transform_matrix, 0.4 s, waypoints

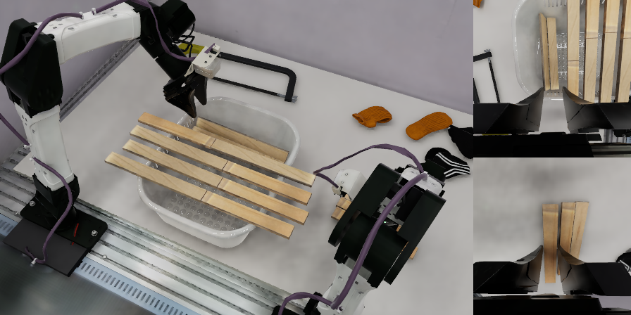R 282 -319 33, 22 45 -87, 98 -13 18, 28. L 325 125 179, 1 -69 -73, -100 1 -2, 41. Camera -300 -279 904, 56 28 -78, 44 -90 0
right matrix: 0.026 0.975 0.219 0.282 0.884 -0.125 0.450 -0.319 0.467 0.182 -0.866 0.033; gripper: 0.028
left matrix: -0.020 -1.000 0.010 0.325 -0.726 0.007 -0.688 0.125 0.687 -0.021 -0.726 0.179; gripper: 0.041

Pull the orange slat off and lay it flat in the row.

right matrix: -0.002 0.967 0.254 0.290 0.871 -0.123 0.475 -0.315 0.491 0.222 -0.842 0.027; gripper: 0.014
left matrix: -0.065 -0.995 0.079 0.269 -0.748 -0.004 -0.664 0.226 0.661 -0.102 -0.743 0.176
